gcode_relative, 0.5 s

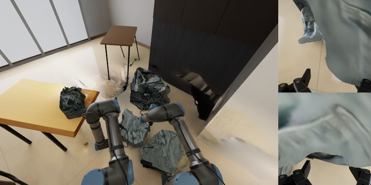R 684 -81 169, -13 22 -97, 71 70 7, 87. L 518 241 186, 28 -1 -96, -52 -84 -14, 87. Camera -93 23 1515, 70 0 -72, 3 -100 3

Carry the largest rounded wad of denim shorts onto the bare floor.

T1 G91 G1 X-19.3 Y-21.5 Z0.2 A-0.2 B0.3 C-2.1 S87.6
T2 G91 G1 X-7.8 Y-16.3 Z-0.3 A0.0 B-0.2 C-2.3 S87.6
